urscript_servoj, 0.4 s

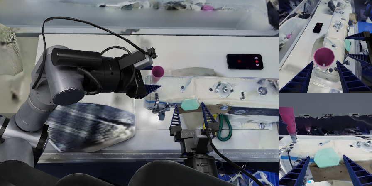R joints 23 -17 29 -131 5 11 -85, 361 -58 231, 91 41 -6, 41 -91 1, 81. L joints -22 33 3 -134 63 83 101, 387 74 301, 47 -69 -55, -82 -57 0, 57. Camera 134 54 927, 29 7 -95, 34 -94 3
servoj([0.3979, -0.2952, 0.5104, -2.2938, 0.0905, 0.1890, -1.4847]) # right
rq_move(54) # right
servoj([-0.3887, 0.5831, 0.0455, -2.3423, 1.0998, 1.4510, 1.7577]) # left
rq_move(113) # left

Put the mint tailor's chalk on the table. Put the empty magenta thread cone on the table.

servoj([0.3907, -0.2949, 0.5089, -2.2890, 0.0896, 0.1876, -1.4847]) # right
rq_move(145) # right
servoj([-0.3928, 0.5799, 0.0400, -2.3403, 1.0896, 1.4487, 1.7568]) # left
rq_move(208) # left
